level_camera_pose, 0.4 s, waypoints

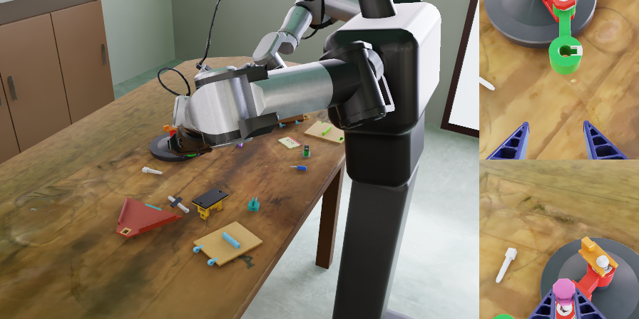R -143 648 1328, -86 50 3, 6 4 100, 15. L -132 695 1186, -16 71 69, 97 0 23, 43. Camera 788, 0 51 86, 100 0 0
R464662582414550503506504600015 L467674546484571569597500523043

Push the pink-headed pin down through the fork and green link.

R463664582413550504504500600000 L467674546484571569597500523044
